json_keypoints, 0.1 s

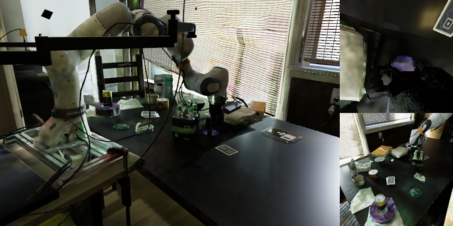R 589 -338 8, -1 3 -100, -100 -1 1, 87. Camera -488 -931 545, 73 60 -33, 64 -77 1
{"arm": {"points": [589.6, -341.3, 127.9, 642.4, -337.4, 7.6, 535.1, -339.0, 8.3]}}

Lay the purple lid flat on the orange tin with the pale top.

{"arm": {"points": [590.8, -337.7, 121.1, 643.9, -336.9, 0.7, 536.1, -337.9, 1.4]}}
